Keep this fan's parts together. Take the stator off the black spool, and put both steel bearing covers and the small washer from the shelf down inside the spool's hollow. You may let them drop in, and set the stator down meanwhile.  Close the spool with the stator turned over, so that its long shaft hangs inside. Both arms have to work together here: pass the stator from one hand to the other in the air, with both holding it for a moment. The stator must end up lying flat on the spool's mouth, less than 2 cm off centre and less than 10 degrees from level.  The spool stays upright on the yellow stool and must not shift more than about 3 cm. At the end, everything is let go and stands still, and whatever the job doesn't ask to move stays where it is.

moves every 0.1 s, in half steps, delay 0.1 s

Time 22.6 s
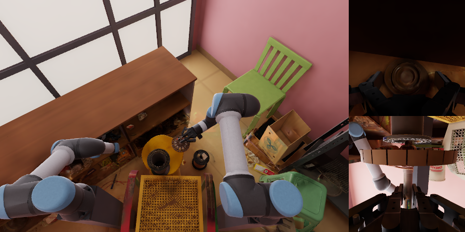C559 R513816393417500444556500417015 L381896446547573549572500431085

L500494506
L500496502
hold
hold
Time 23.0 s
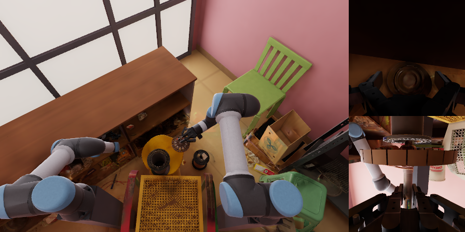C559 R513816393417500444556500417015 L381895448547573549572500431085

L500502496
L500502496
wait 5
L500502500500500500460
L500502500500500500460
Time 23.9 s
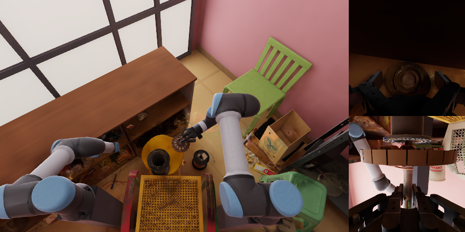C559 R513816393417500444556500417015 L381895447547573549572500431085

L500502500500500500460
hold
L497494490500500500460
L493486480502500498460
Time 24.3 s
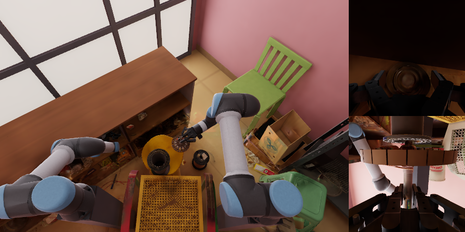C559 R513816393417500444556500417015 L381894448548573549572500431072

L489476473502500496460
L487468473504500494490
L487466475506500494490
L487464475508500492490
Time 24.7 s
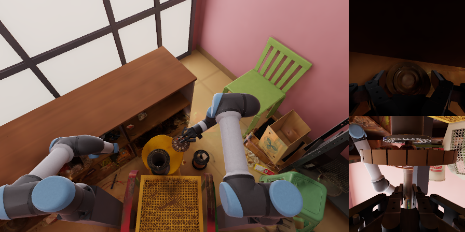C559 R513816393417500444556500417015 L380893445548572550572500431073

L485464473511500491490
L486464471513500489490
L484464469515500487490
L484466469515500487490
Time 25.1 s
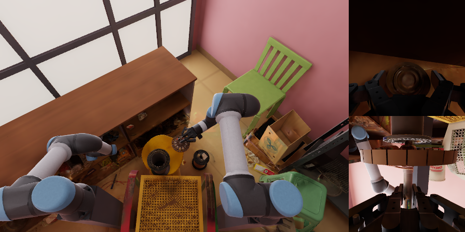C559 R513816393417500444556500417015 L378889441551568552572499431073

L484466469517500487490
L487474473513500489490
L488478469513500489490
L488478467511500489490
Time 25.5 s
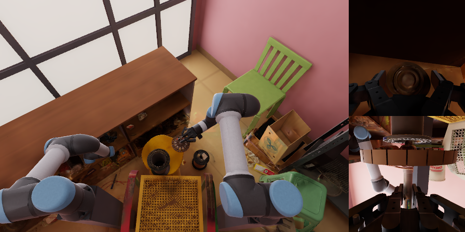C559 R513816393417500444556500417015 L376885438555562557572500431073

L488478463513500487490
L488476461513500487490
L492484468509500490490
L493490476506500492490
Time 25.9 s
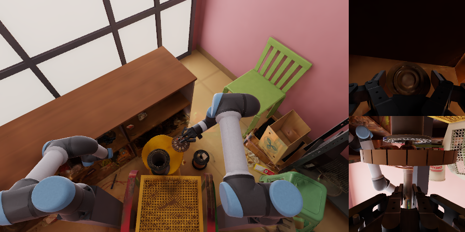C559 R513816393417500444556500417015 L375882435557556560572500431073

L497496484
L499500488
L500502492
L500502494
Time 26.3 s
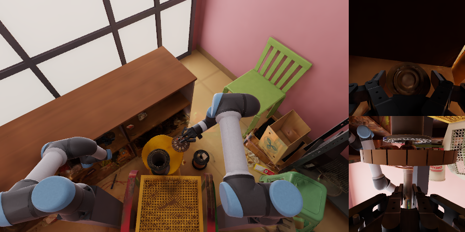C559 R513816393417500444556500417015 L374880433559553561572500431073

L500502496
hold
hold
hold
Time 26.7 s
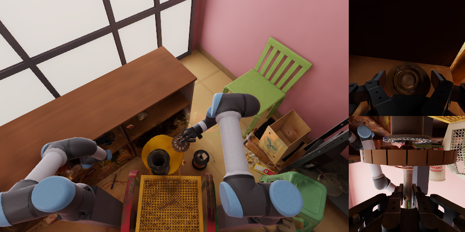C559 R513816393417500444556500417015 L374881432559553561572500431073

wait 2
L504500498
L515500489498500502490
L531500474
L552496457496500504490
L569488440496498506490
L584476422496498508490
